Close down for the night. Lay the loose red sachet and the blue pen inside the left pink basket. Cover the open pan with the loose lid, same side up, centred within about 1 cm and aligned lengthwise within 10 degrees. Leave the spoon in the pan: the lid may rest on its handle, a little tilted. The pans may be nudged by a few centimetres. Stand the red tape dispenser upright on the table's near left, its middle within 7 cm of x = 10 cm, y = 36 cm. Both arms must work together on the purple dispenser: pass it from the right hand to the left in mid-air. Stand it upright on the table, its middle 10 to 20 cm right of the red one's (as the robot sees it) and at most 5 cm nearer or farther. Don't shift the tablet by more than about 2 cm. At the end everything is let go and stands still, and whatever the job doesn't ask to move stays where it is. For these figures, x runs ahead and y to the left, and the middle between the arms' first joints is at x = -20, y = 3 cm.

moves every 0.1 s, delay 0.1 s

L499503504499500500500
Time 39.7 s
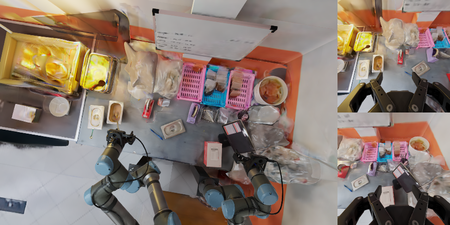C586 R609762211507588548598502482087 L436761244508588547599500483087

L498512513496501499500
L497526528492501499500
L499541542489502499500
L504557552486503499500
L512572557484504500500
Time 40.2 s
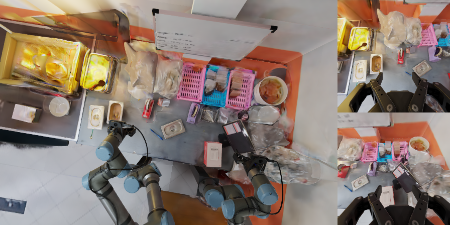C586 R609762211507588548598502482087 L436772255510592537598497481087

L522585558483504502500
L532594555483504504500
L538598547484504506500
L541595536486504506500
L539585525488504506500
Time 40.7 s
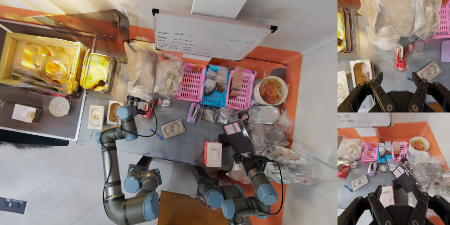C586 R609762211507588548598502482087 L448813279507599511597496476087

L533567515491504505500
L521543509495503504500
L510519504498501502500
L502504502
hold
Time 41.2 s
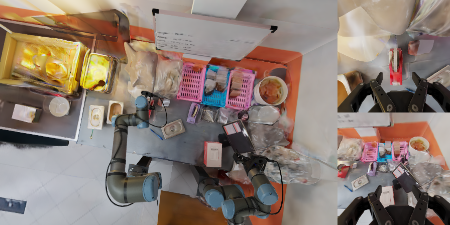C586 R609762211507588548598502482087 L459836284501600500596499473087

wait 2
L500505500
L500510500
L500514500
L500514500
L500515499
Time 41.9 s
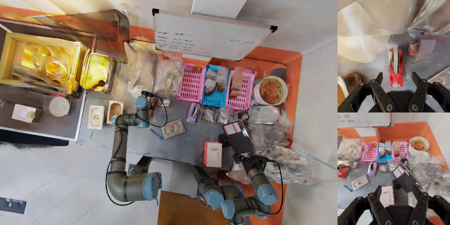C586 R609762211507588548598502482087 L459839285501600500596500473087

L500515499
L500515499
L500515500
L499515499
L499515499
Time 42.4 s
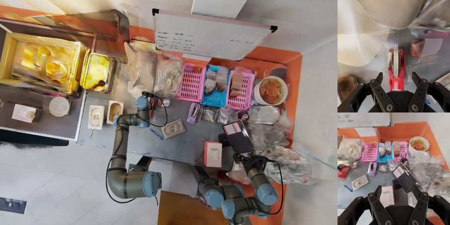C586 R609762211507588548598502482087 L459845285501600500596500473087

L499514499
L500514500
L500510500
L500509499
L500508499
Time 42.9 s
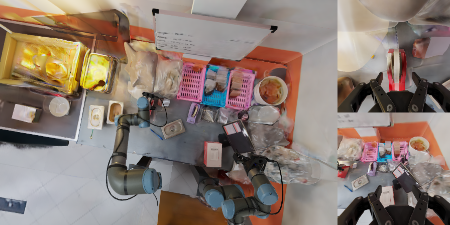C586 R609762211507588548598502482087 L459851285501600500596500473087

L500508499
L500505500500500500460
L500502499500500500460
L500501499500500500460
L500501499500500500460
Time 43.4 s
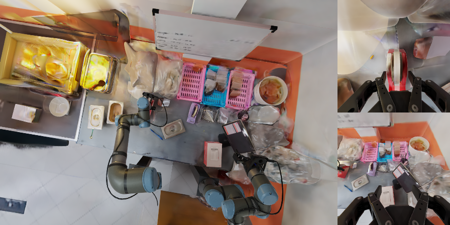C586 R609762211507588548598502482087 L459853285501600501596500473062

L500501499500500500460
L500501499500500500460
L500501499500500500460
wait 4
L500487499
L500473499
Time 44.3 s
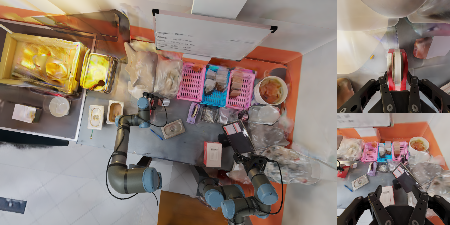C586 R609762211507588548598502482087 L459853285500600501596500473056

L500474501
L500487501
hold
hold
L494496495
L479491478500499500490
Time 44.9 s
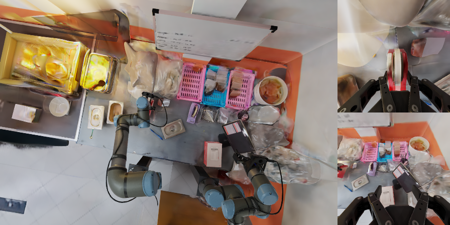C586 R609762211507588548598502482087 L459846284500600500596500473056

L461485454500497500490
L449483429500496500490
L447486413500496500490
L453494404500496500490
L464503405500495500490
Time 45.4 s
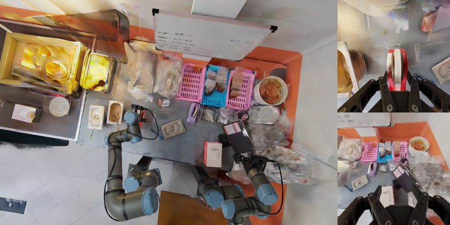C586 R609762211507588548598502482087 L440841258501600500597499477056

L477510414500496500490
L487514432500497500490
L494511457
L498506482
L499501496
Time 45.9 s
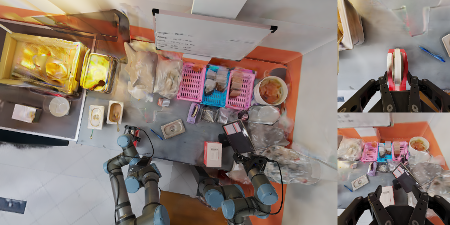C586 R609762211507588548598502482087 L432845226501600500598499482056

hold
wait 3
L500505500
L500510500
L500513500
L500513500
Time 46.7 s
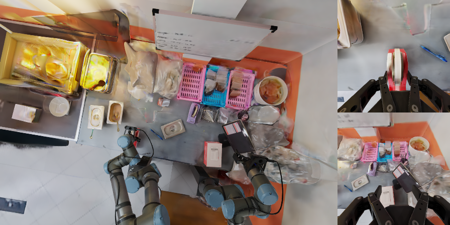C586 R609762211507588548598502482087 L431847226501600500598499482056

L500512500
L500511499
L500509499
L500507500
L500505500
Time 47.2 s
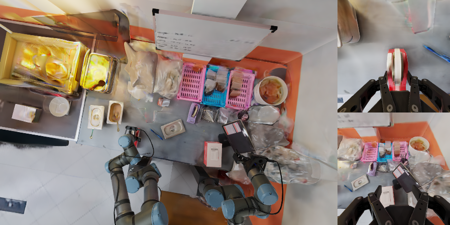C586 R609762211507588548598502482087 L431852226501600500598499482056

L500504500
L501502499500499500530
L501501500500499500530
L501500500500499500530
L500501500500500500523
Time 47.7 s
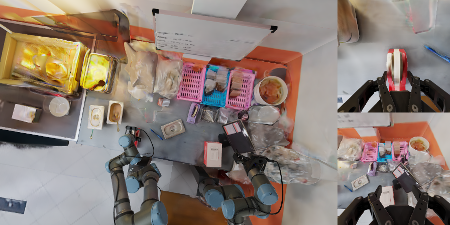C586 R609762211507588548598502482087 L431853226501600501598500483070

L500500500500500500510
hold
hold
hold
hold
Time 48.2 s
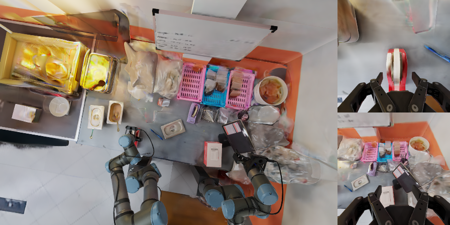C586 R609762211507588548598502482087 L431853226501600500598500483086

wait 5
L500495500
L500490500
L500473500
L500459500
L500447500
L500445500
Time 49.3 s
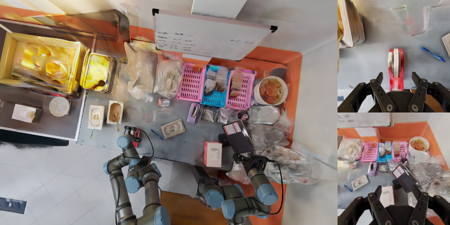C586 R609762211507588548598502482087 L431842226501600500598500483086

L500444500
L500444500
L500465500
L500485500
hold
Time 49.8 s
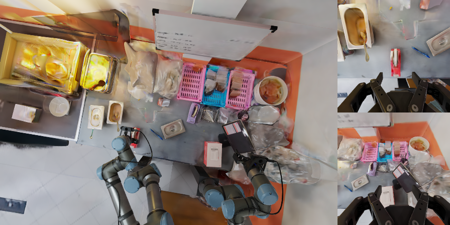C586 R609762211507588548598502482087 L431820226500600501598500483086

hold
R496502505499499500500
R483508519497495500500
R462518539495489500500
R438529556493483499500
R415542566490478498500
R393555567488475497500
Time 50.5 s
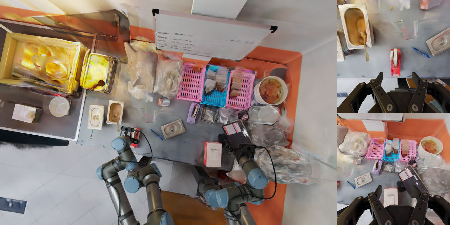C586 R594770226501591542600500497087 L431820226500600501598500483086

R373569561487472497500
R414547535492482498500
R406555525491481497500
R389569516490478496500
R400563513491480496500
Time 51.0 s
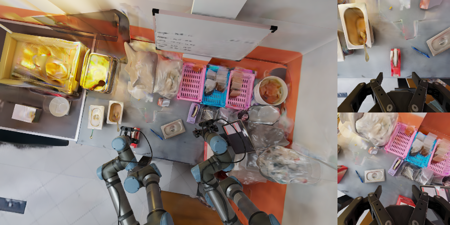C586 R548795247493597525595498532087 L431820226501600501598500483086

R404566498492481496500
R397575486492480496500
R409568486493482496500
R423564477493484496500
R425566469493483495500
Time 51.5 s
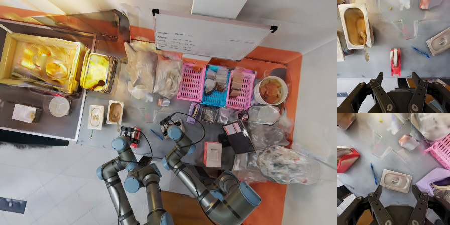C586 R503827245495599510580499559087 L431820226501600501598500483086

R410583457492480494500
R436564463495485496500
R463540475497491497500
R484518489498496499500
R496504497
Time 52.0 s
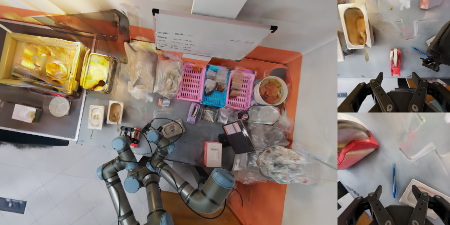C586 R475854231500600500565500576087 L431820226501600501598500483086

hold
hold
hold
R500506500500499500469
R500512499500499500469
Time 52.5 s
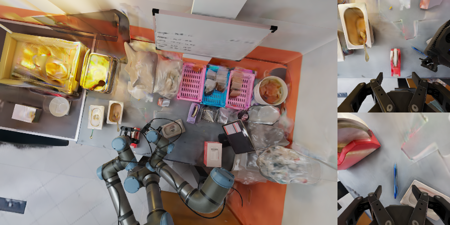C586 R475855231500600500565500576087 L431820226501600501598500483086

R500517499500499500471
R500517499500499500487
R500515499
R500513499
R500510499
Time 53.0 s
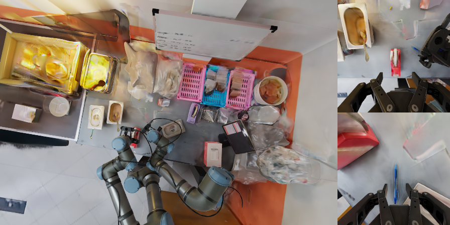C586 R475861231500600500564500577057 L431820226501600501598500483086

R500508499
R500505499500500500460
R500502499500500500460
R500501499500500499460
R500501499500500499460
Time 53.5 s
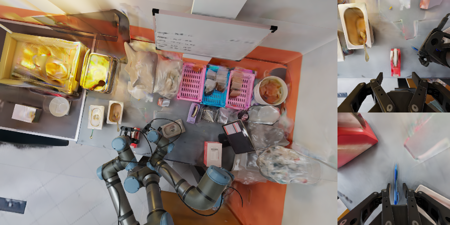C586 R475863231500600500564500577032 L431820226501600501598500483086

R500501500500500500475
R500500500500500500486
R500500500500500500492
R501500500500500499492
R500500500500500500492
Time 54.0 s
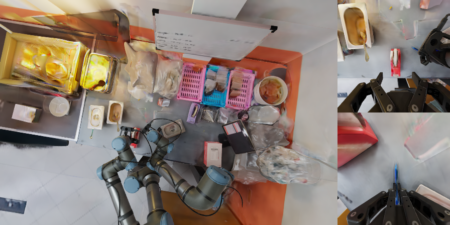C586 R475863231500600500564500577008 L431820226501600501598500483086

hold
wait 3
R504479506500502500492
R509457511500505500492
R518443523500509500492
R524447530500512500492
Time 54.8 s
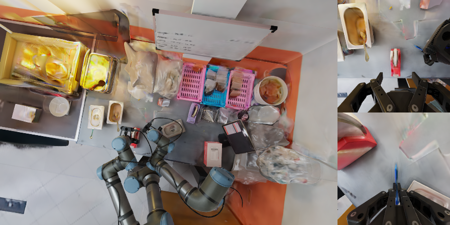C586 R477855233501600500566500575008 L431820226501600501598500483086

R528450536500513500492
R528450536501513501492
R528450536501513501492
R528450535501514501492
R528450535500514500492
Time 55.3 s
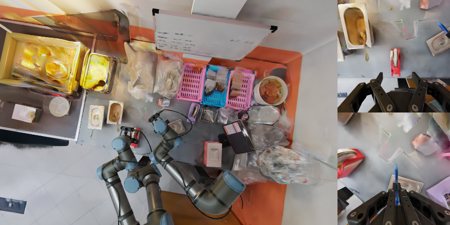C586 R490832248500600500580500560008 L431820226501600501598500483086

R528451535500513500492
R528450536500513500492
R528452535500513500492
R528452535500513500492
R529452535500513500492
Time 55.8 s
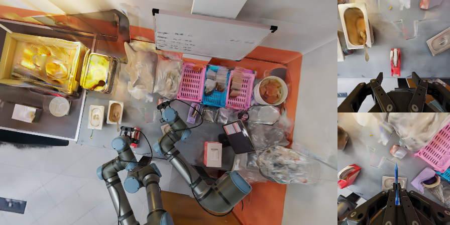C586 R503810264500600500591500542008 L431820226501600501598500483086

R529452535500514500492
R529452535500514500492
R518470522500508500492
R508487510500503500492
hold
